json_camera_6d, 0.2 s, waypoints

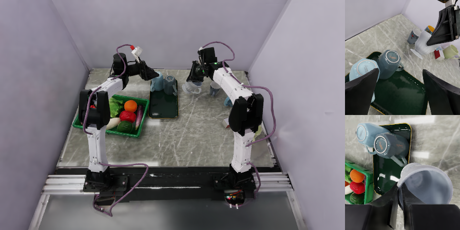R 92 -202 915, -43 -14 89, 88 15 45, 8. L -102 -244 916, 90 -30 30, 42 46 -79, 87. Camera 863, 2 -51 -86
{"right": {"position": [0.092, -0.202, 0.915], "rotation": [0.202, -0.978, -0.061, 0.882, 0.154, 0.445], "gripper": 0.008}, "left": {"position": [-0.102, -0.244, 0.916], "rotation": [-0.102, -0.836, -0.539, 0.416, 0.457, -0.787], "gripper": 0.087}}

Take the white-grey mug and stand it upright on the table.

{"right": {"position": [0.113, -0.189, 0.940], "rotation": [0.021, -0.998, -0.051, 0.977, 0.009, 0.214], "gripper": 0.000}, "left": {"position": [-0.115, -0.246, 0.950], "rotation": [0.080, -0.761, -0.644, 0.410, 0.614, -0.674], "gripper": 0.088}}
